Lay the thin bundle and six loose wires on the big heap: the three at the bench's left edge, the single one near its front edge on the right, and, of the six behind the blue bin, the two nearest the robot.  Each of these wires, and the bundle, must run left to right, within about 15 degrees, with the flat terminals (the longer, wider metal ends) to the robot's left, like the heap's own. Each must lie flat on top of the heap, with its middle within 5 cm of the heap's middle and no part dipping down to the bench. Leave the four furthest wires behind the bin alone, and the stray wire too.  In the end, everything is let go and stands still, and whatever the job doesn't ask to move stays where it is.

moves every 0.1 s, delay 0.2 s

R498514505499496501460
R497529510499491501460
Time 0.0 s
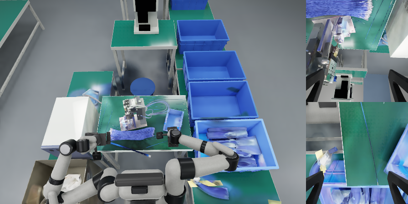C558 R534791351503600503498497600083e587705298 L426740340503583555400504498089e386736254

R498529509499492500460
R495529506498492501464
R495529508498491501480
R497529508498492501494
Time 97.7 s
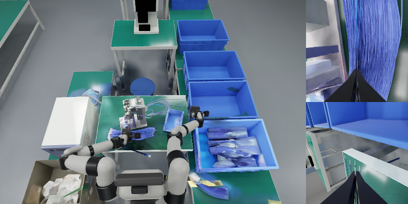C558 R583806426504560580492580440001e532737334 L460813372528581551506552414001e393726301

L500500499500500500513
hold
hold
hold
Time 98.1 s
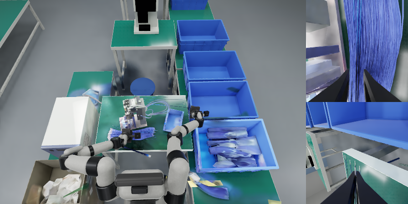C558 R583806426504560580492580440001e532737334 L460813372528581552506552415020e393726301

hold
L497484486497501502500
L493468473495502503500
L490466471490505506500
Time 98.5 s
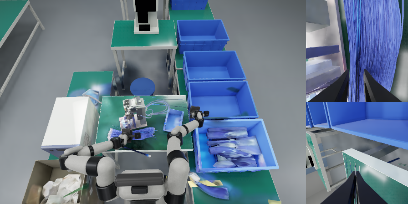C558 R583806426504560580492580440001e532737334 L460812371528581551505552415020e392723300

L485475476487506510500
L487484478486507512500
L491489478486508512500
L493498481486508512500
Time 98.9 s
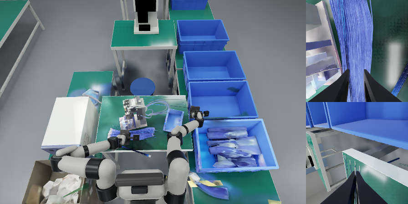C558 R583806426504560580492580440001e532737334 L457802359523592533493536407020e390712297

L494504482486507512500
L497515482486508511500
L495521484487507511500
L497516490491504507500
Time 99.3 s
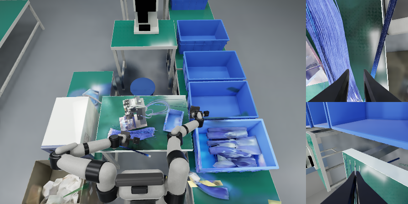C558 R583806426504560580492580440001e532737334 L455803351510599512479514403020e392707300

L500513493495503504500
L498513495498502503500
L497515493497502503500
L498513494498502502500
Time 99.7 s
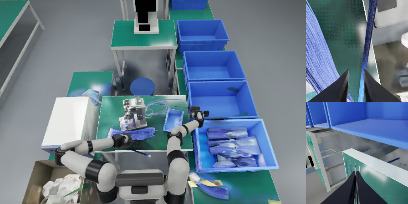C558 R583806426504560580492580440001e532737334 L454809348504600503474504404020e395709304

L498512494498502502500
L499510493
L500508495
L500507496498501501500
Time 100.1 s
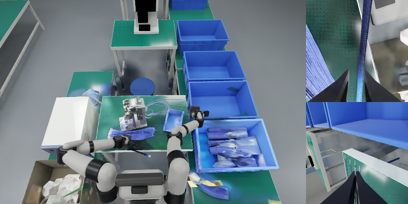C558 R583806426504560580492580440001e532737334 L453813347501600502472502404020e396711305

L499508496
L499507496
L499507494498501501500
L499505496
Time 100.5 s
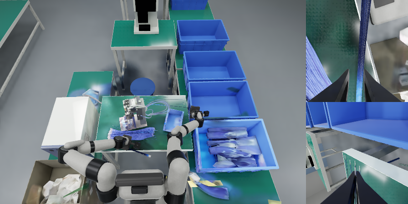C558 R583806426504560580492580440001e532737334 L453815346501600501472501404020e396712306

L500503497
L500502497
L500502497
L500502497
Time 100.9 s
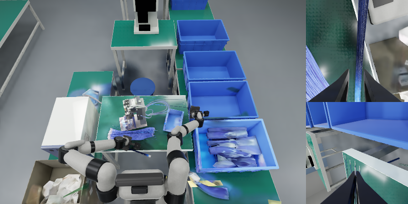C558 R583806426504560580492580440001e532737334 L453816346500600500471500404020e396713306

L500502497
L499501497
L500501498
hold
hold
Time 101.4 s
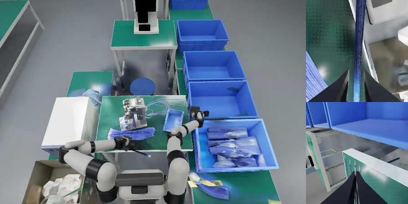C558 R583806426504560580492580440001e532737334 L453816345500600499471499404020e396713306

hold
L499502500500500500520
L499504499500501500520
L500506499500501500512
L501505499
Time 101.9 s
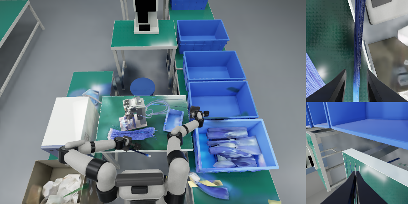C558 R583806426504560580492580440001e532737334 L452817345500600499471499404038e396713306

L501505500
L500505500
L500506500
L501506501
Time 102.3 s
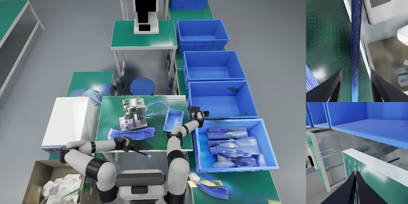C558 R583806426504560580492580440001e532737334 L452819344499600498470498405039e397715306

L501505502
L501502502
L502500502
L502499502
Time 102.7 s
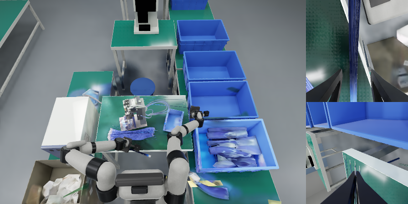C558 R583806426504560580492580440001e532737334 L452821344499600498470498405039e397716307

L501499502
L501499502
hold
hold
L500500501500500500495
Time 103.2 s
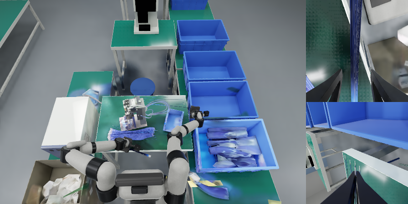C558 R583806426504560580492580440001e532737334 L452821344500600499470499405039e397716307

L500500501500500500495
L500499500500500500492
L500499501500500500492
L500500500500500500492
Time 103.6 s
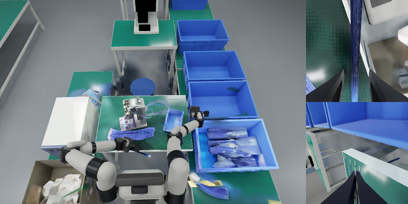C558 R583806426504560580492580440001e532737334 L452821344500600499470499405030e397716307

L500500500500500500492
L500500500500500500492
L500500500500500500492
L500500500500500500492
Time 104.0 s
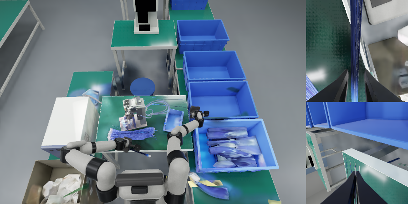C558 R583806426504560580492580440001e532737334 L452821344500600499470499405018e397716307

L500500500500500500494
L500500500500500500495
L500500500500500500495
L500500500500500500495
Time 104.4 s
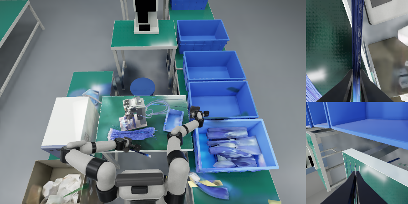C558 R583806426504560580492580440001e532737334 L452821344500600499470499405010e397716307

L500500500500500500495
L500495500500500500506
L500490500
L496478491
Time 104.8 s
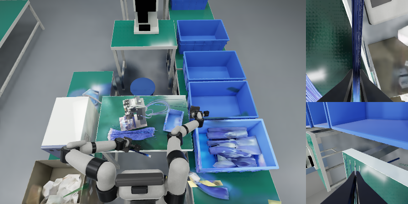C558 R583806426504560580492580440001e532737334 L452821344500600499470499405009e397714306

L492468481
L490478485
L491492497
L495499500
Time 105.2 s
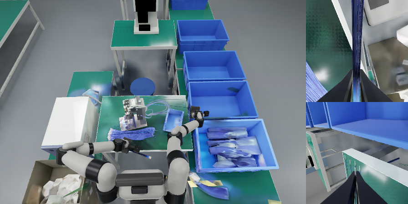C558 R583806426504560580492580440001e532737334 L452812340501600500469500405010e395710303

L497500499
L497500499
L498500499
hold
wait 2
